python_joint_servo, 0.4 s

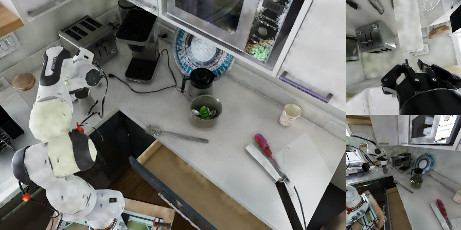R joints 16 -7 12 -120 92 154 -92, 588 365 337, 52 78 -36, -78 60 18, 38. Camera -168 -367 1176, 55 14 -82, 24 -97 0
arm.servo_j([0.285, -0.121, 0.212, -2.091, 1.609, 2.685, -1.602])
arm.gripper.move(0.038)

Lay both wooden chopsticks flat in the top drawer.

arm.servo_j([0.258, -0.403, 0.219, -2.485, 1.542, 2.848, -1.223])
